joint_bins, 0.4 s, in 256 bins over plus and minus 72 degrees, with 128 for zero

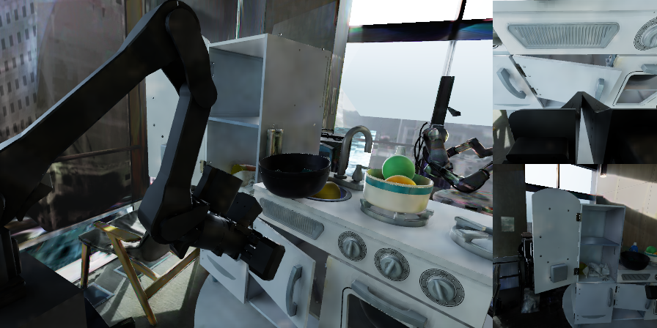R joints -23 136 30 76 -5 -2, 383 -144 377, 83 -26 -49, -30 -95 -1, 0. Camera -73 -353 674, 85 47 -24, 50 -86 6

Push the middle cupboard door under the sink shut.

130 137 134 134 131 130 0
